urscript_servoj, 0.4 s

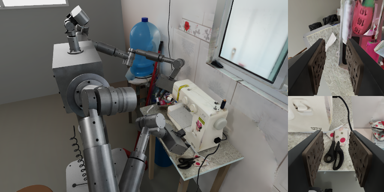R joints 80 -64 -95 -143 15 76 49, 338 -368 177, 73 0 -68, 0 -100 0, 28. L joints 16 100 -45 -44 -71 109 -125, 459 141 90, -41 16 -90, 84 -31 -44, 23. Camera -45 -804 821, 31 77 -56, 93 -38 0
servoj([1.4038, -1.1103, -1.6579, -2.4923, 0.2532, 1.3304, 0.8613]) # right
rq_move(165) # right
servoj([0.2860, 1.7372, -0.7891, -0.7610, -1.2466, 1.9063, -2.1807]) # left
rq_move(181) # left

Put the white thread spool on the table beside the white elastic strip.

rq_move(166) # right
servoj([0.2897, 1.7474, -0.7828, -0.7463, -1.2420, 1.8926, -2.1742]) # left
rq_move(197) # left
